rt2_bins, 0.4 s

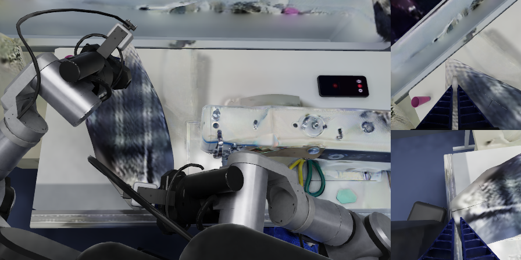R 160 144 211, -22 60 -77, 96 28 -5, 12. L 457 344 210, 68 3 -74, -25 -93 -27, 9. Camera 134 54 927, 29 7 -95, 34 -94 3

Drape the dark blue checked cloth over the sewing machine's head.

0 138 134 216 139 136 126 255 138 128 214 153 99 123 255
